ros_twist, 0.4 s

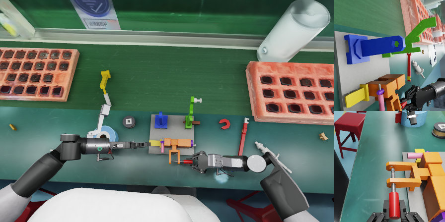R 187 -126 66, 2 87 -49, 100 -3 -2, 15. L 242 66 128, 11 -87 -49, -8 -50 86, 69. Camera 142 -32 841, 33 1 -94, 4 -100 0

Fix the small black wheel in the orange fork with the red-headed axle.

right_twist: {linear: {x: 0.000, y: -0.014, z: 0.000}, angular: {x: 0.00, y: 0.00, z: 0.00}}
right_gripper: {position: 0.000}
left_twist: {linear: {x: 0.000, y: 0.000, z: 0.000}, angular: {x: 0.00, y: 0.00, z: 0.00}}
left_gripper: {position: 0.070}
